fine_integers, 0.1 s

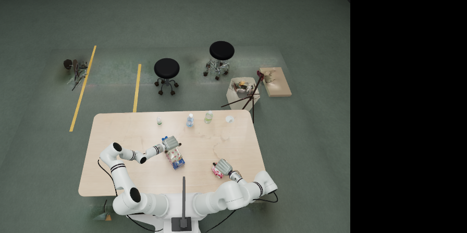R 255 -326 58, 0 0 -100, 69 73 0, 98, tips -28 76 134, -32 164 131, -37 89 85, -45 91 64, -61 91 54. L 374 34 157, -8 -4 -100, 50 -86 -1, 96, tips -5 75 135, 5 161 136, 16 87 86, 30 90 69, 48 90 62. Camera -90 31 1440, 50 -2 -87, -2 -100 0
25459,-32623,5836,-11612,-29163,-8,9796,-2813,7574,13390,-3165,16380,13136,-3677,8941,8481,-4537,9149,6402,-6126,9096,5418,37414,3433,15710,30156,8129,-1383,9647,-530,7469,13519,521,16123,13571,1599,8732,8603,3003,8980,6880,4750,8955,6210

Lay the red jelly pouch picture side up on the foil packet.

25465,-32607,5838,-11596,-29173,-16,10300,-2812,7581,13387,-3166,16377,13137,-3677,8941,8481,-4537,9149,6402,-6128,9096,5420,37553,3636,15912,30149,8169,-1382,10259,-532,7531,13493,527,16072,13582,1599,8732,8600,3003,8980,6880,4751,8954,6214
